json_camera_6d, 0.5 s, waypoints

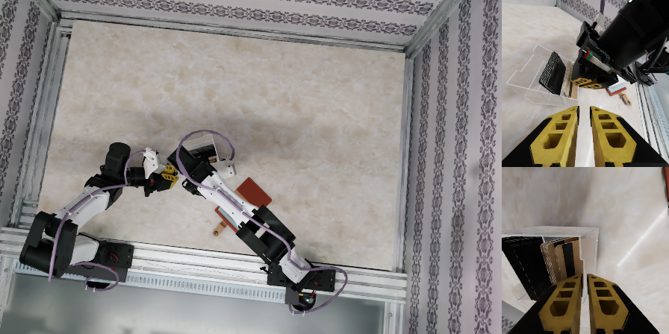R -147 17 1426, -7 -7 100, 27 96 8, 5. L -224 27 1384, 90 0 44, 25 81 -52, 13. Camera 1451, 0 -18 -98
{"right": {"position": [-0.147, 0.017, 1.426], "rotation": [0.960, -0.276, 0.052, 0.271, 0.959, 0.085], "gripper": 0.005}, "left": {"position": [-0.224, 0.027, 1.384], "rotation": [0.356, -0.581, -0.732, 0.255, 0.814, -0.522], "gripper": 0.013}}

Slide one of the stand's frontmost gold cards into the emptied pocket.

{"right": {"position": [-0.150, 0.026, 1.424], "rotation": [0.955, -0.292, 0.055, 0.287, 0.954, 0.085], "gripper": 0.003}, "left": {"position": [-0.224, 0.027, 1.384], "rotation": [0.356, -0.581, -0.732, 0.255, 0.814, -0.522], "gripper": 0.014}}
